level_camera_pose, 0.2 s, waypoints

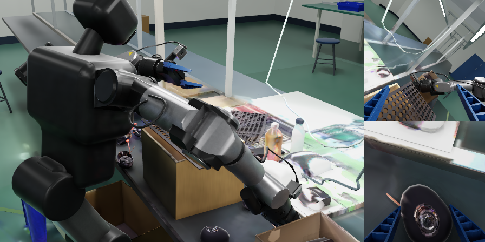R 326 811 1084, 40 81 43, 73 0 -68, 70. L 41 430 1438, 82 0 -57, -41 -70 -59, 100. Camera 844, 0 38 92, 100 0 0
R582703521540581543573500432070 L510608610582500443459430441100

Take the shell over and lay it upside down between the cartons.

R582705522540581543573500432035 L510608610582500443459430441101
